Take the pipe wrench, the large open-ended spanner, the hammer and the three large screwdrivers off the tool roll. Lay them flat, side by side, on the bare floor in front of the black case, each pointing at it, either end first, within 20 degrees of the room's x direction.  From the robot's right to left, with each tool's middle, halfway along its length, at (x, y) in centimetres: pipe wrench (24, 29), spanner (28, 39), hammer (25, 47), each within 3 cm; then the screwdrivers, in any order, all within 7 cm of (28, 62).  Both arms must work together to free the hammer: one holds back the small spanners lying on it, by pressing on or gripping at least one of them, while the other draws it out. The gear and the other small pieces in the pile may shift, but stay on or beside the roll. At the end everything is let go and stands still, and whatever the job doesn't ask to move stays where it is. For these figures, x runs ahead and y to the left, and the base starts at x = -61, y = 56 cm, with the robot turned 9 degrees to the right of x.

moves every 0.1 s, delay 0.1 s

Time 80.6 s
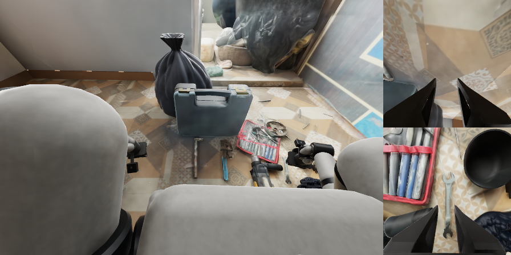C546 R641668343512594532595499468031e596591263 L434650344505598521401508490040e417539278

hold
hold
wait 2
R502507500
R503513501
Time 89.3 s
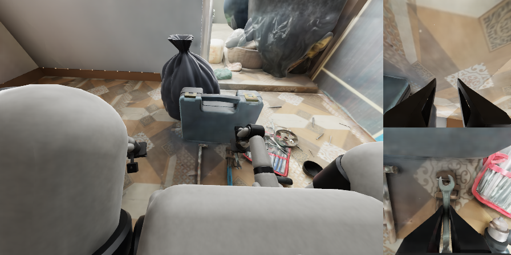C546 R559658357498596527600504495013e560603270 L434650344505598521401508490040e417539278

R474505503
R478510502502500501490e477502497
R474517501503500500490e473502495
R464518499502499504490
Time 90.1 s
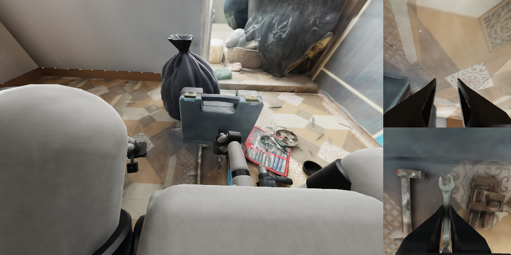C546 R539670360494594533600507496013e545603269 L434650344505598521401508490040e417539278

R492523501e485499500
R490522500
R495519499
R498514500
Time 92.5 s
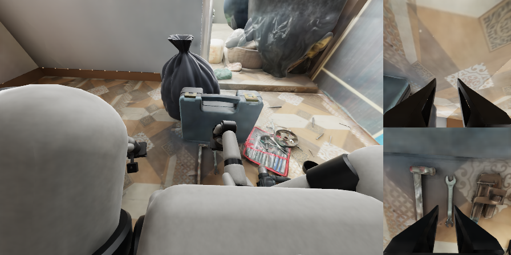C546 R536661361494597521600507496029e539599276 L434650344505598521401508490040e417539278

R503499500
R503499501
R503499501
hold
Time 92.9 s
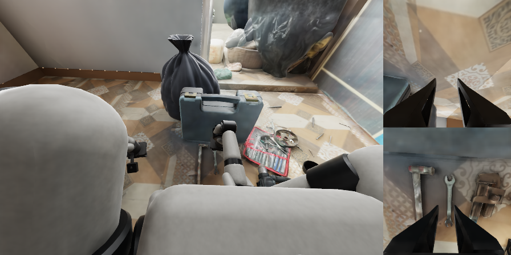C546 R537660361495598521600506496029e539599276 L434650344505598521401508490040e417539278

hold
hold
R511500499500501499537
R521499497501502499537
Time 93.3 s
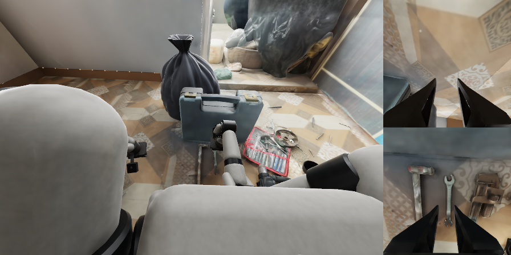C546 R537660361495598521600506496043e541599276 L434650344505598521401508490040e417539278

R531499497501503499523
R535501494500504500500
R534501494500503501500
R533500496501503501500
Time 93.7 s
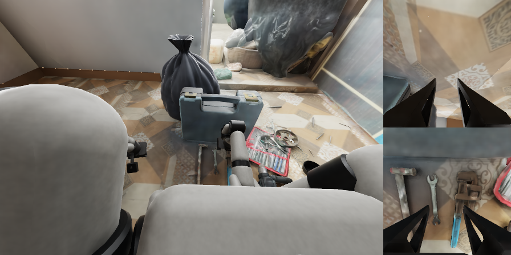C546 R552658359500597522600502490065e546601274 L434650344505598521401508490040e417539278

R534500495501503500500
R534499496502503500500
R521500497
R522501496501502501500
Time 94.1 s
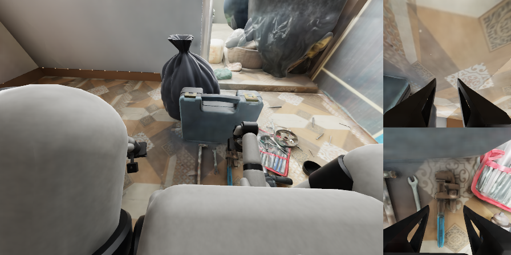C546 R566658357504597524599500485065e553603272 L434650344505598521401508490040e417539278

R526500496501502502500
R535499495501503501500
R522500497
R520500498501502501500
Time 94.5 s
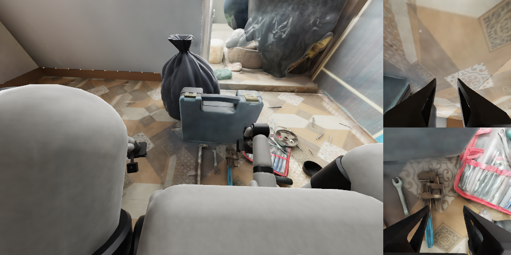C546 R578657354505597525598499481065e559603270 L434650344505598521401508490040e417539278

R525499498501503501500
R536499496502504500500
R521499498
R520501497502503501500
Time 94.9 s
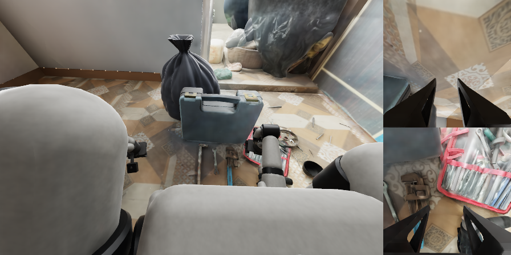C546 R589656352508596525597498476065e563603269 L434650344505598521401508490040e417539278

R525503496503504501500
R535504494504506499500
R520504496502503500500
R517507495503504501500
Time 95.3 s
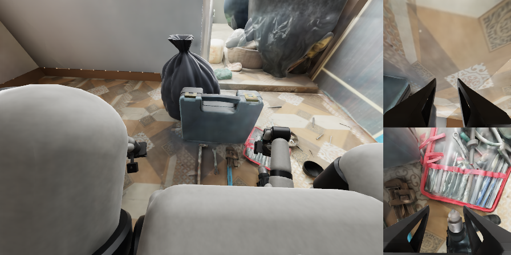C546 R600657350512595527595497469065e566604267 L434650344505598521401508490040e417539278

R524509493504507501500
R532512488504509500500
R515510493503505502500
R514511493503505502500
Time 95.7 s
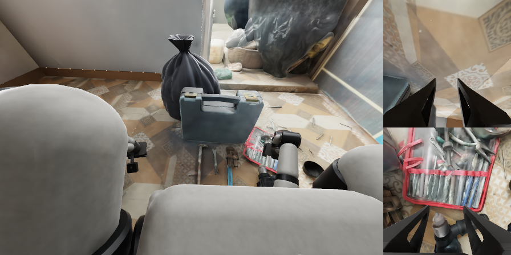C546 R612658346518594531592496460065e566604265 L434650344505598521401508490040e417539278

R521513492505508501500
R528516487505510500500
R514514490503506501500
R511513494503505501500
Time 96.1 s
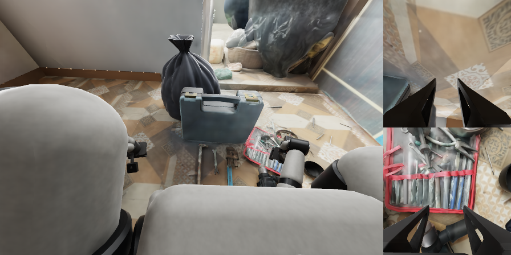C546 R622661342523591534586497450065e564605264 L434650344505598521401508490040e417539278

R514512497504505501500
R516513494503506501500
R512510498502504501500
R507507500502503501500
